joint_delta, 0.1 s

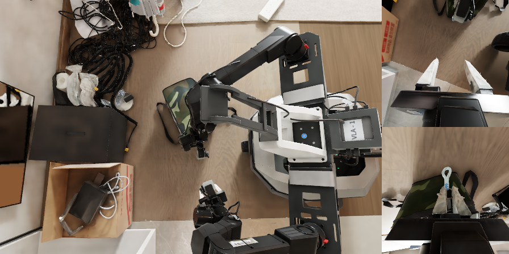R joints 39 150 -102 -5 -30 -76, 311 -20 106, 14 -1 -99, 97 18 14, 11. L joints -11 109 -20 -55 -17 60, 252 210 276, 19 -46 -87, -93 -37 0, 59. Camera 328 113 1193, 0 -18 -98, -100 -1 0

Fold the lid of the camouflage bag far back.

R501522411568499548489 L500500500500500500501
